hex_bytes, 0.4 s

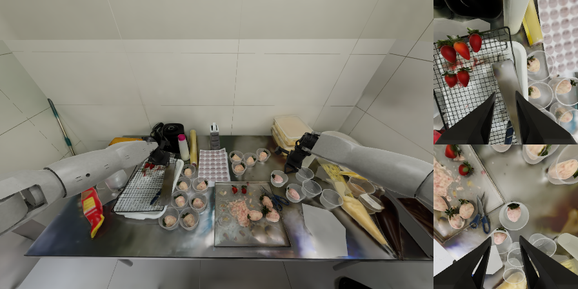R 381 611 520, -15 98 9, 52 0 85, 51. L -298 624 572, 8 94 33, 98 -1 -20, 36. Base. Camera 780, 0 64 77, 100 0 0

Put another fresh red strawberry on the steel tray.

8008008008008008006BE7F050D7D87E880C81896F800800800
